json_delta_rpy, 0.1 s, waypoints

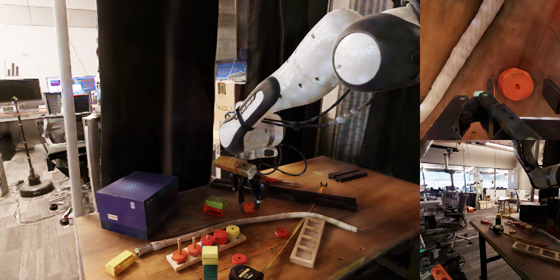R 642 -176 25, -1 -1 -100, 100 1 -1, 56. Camera 121 479 461, 71 -66 -25, -69 -73 -3

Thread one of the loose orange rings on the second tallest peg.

{"arm": {"position": {"x": -0.9, "y": -0.5, "z": -0.5}, "rotation": {"roll": 0.7, "pitch": -0.4, "yaw": 0.3}, "grip": 0.68}}
